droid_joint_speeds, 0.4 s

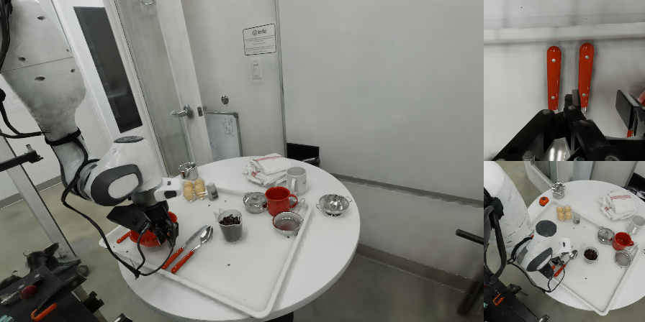R joints 5 28 0 -147 5 176 -2, 427 36 73, 1 2 -100, -5 100 1, 38. Camera 136 -516 578, 72 54 -43, 54 -83 -14

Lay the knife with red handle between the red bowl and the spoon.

[0.31, -0.49, -0.01, 0.06, -0.12, -0.55, 0.41, 0.00]
